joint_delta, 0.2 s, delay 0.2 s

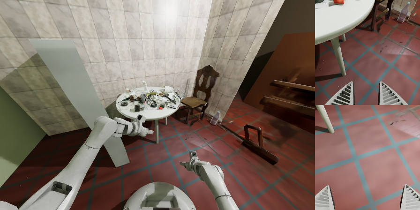R joints -69 -1 1 -102 0 -54 0, 422 -244 -202, 49 -2 -87, -1 -100 2, 119. L joints 45 27 10 -126 -42 79 3, 540 87 73, 55 -40 -73, -50 -86 10, 40. Base. Camera 47 24 650, 84 0 -54, 1 -100 1

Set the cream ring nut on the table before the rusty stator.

R500500500500500500500499 L293619649577036491841488 B500500500
